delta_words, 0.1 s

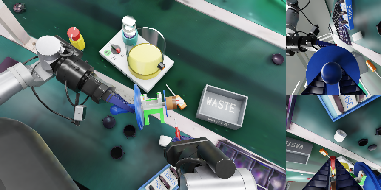R 101 748 119, -9 91 40, -99 -2 -17, 12. L -32 727 197, 81 13 -57, 9 94 34, 22. Camera 869, 0 95 32, 100 0 0

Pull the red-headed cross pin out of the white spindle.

R left 34 down 49 near 31 tipnear 13 ccw 6 tipright 4 close 12 L close 22
